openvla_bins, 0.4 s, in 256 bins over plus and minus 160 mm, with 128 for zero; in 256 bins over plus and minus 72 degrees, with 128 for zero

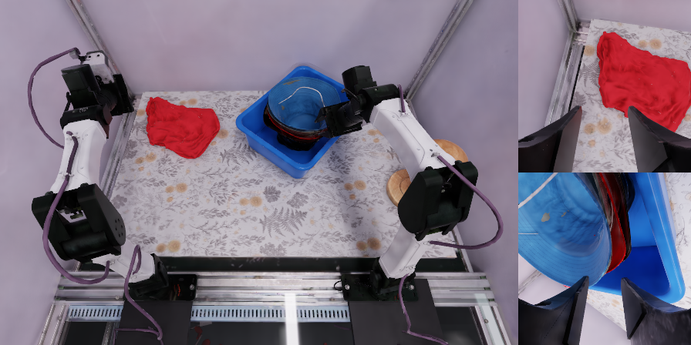R 188 -137 842, -15 5 99, 28 96 0, 35. L -404 -208 816, -14 -53 84, 99 -15 6, 50. Camera 859, -2 -51 -86

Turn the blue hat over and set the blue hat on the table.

125 123 138 128 128 128 97 128 128 128 128 128 128 137
